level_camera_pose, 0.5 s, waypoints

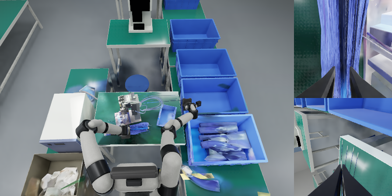R 320 1185 713, -4 58 82, 7 82 -57, 1. L -159 1240 467, -2 89 45, -6 -45 89, 20. Camera 1288, 0 85 53, 100 0 0
R580796428496558582507582443001 L460810367498589545494455589020

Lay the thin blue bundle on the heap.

R583771436476547585534586462000 L445793357493591540474459587021
